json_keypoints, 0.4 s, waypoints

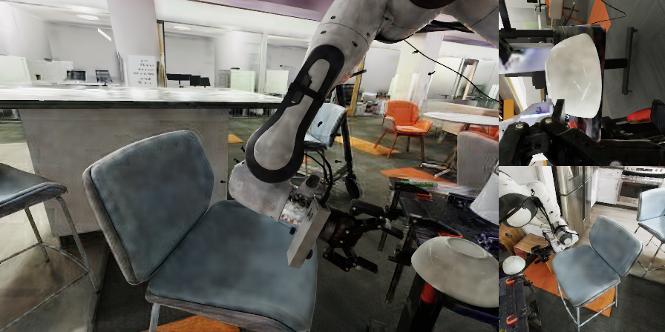R 269 213 179, -97 0 -26, 26 -1 -97, 89. Camera 400 668 485, 32 -88 -34, -93 -36 5
{"arm": {"points": [384.8, 212.6, 210.3, 254.9, 213.3, 231.8, 283.0, 212.7, 126.7]}}

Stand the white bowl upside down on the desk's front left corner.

{"arm": {"points": [385.9, 212.2, 211.7, 256.1, 212.1, 234.1, 283.5, 211.6, 128.8]}}
